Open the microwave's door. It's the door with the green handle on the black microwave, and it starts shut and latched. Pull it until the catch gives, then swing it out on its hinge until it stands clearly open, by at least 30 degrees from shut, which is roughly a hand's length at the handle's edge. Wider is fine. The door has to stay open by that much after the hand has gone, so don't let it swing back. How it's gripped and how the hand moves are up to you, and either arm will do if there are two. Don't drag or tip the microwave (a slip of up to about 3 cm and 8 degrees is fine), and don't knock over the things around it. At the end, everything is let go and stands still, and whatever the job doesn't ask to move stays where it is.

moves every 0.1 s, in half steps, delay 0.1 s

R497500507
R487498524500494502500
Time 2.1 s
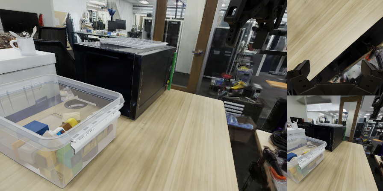C524 R557506336500600501591500541085

R473496551501486506500
R458494586502478510500
R444492622503468514500
R436494658506460517500
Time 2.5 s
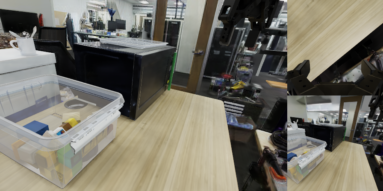C524 R554506343497600502588502547085

R433496690508454519500
R435500716511448520500
R444506737515444519500
R455512751517444519500
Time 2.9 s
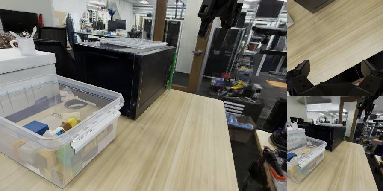C524 R545505366489599504577506564085

R470518753521444518500
R485524748522446515500
R498526732524450515500
R507528708521456512500
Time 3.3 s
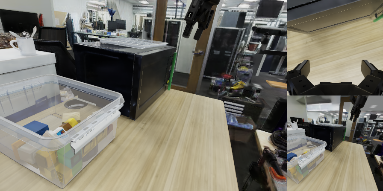C524 R542507396480598509560505580085

R513526671519464510500
R513520628514474507500
R511514582509484504500
R507510548504490501500
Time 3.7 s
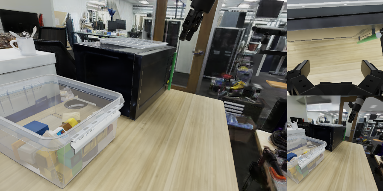C524 R543509415474596513548501588085

R503506524
R503504512
R501504506
R501502504
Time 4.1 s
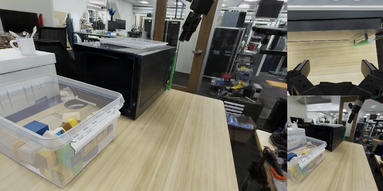C524 R543510418474596513546500589085

hold
hold
hold
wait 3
R502502510500500502475
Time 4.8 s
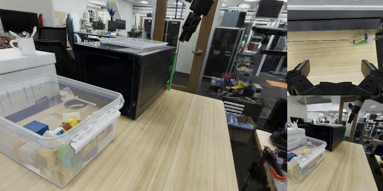C524 R543510418474596513545500589085

R503506522502500501475
R506508534502500501475
R506510542
R506510546500498500488
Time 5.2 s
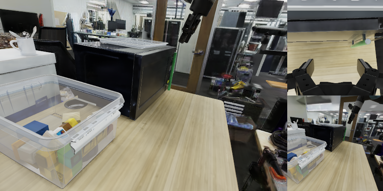C524 R544511421474596513546500589060

R505510548
R505508540
R503512540
R503514540
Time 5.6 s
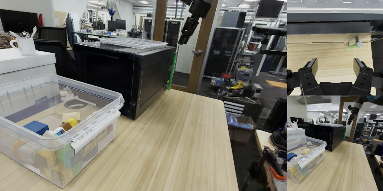C524 R544512426474596513545500589060

R504518542
R502520545
R502520545
R502522545502498500500
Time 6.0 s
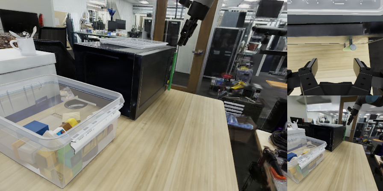C524 R545514431474596512545501589060

R503518538
R500522535
R497528531
R495532530
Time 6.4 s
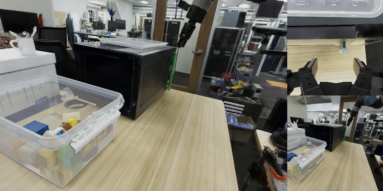C524 R545517435474596513544500590060

R494536528
R494538528500498502500
R494536526
R495534524
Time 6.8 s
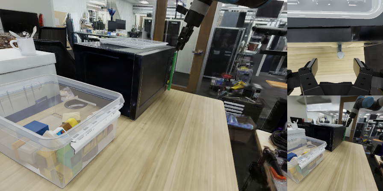C524 R544521439474596513544500590060

R494532520500498500482
R493530514500498500482
R492528510500500500482
R492526508
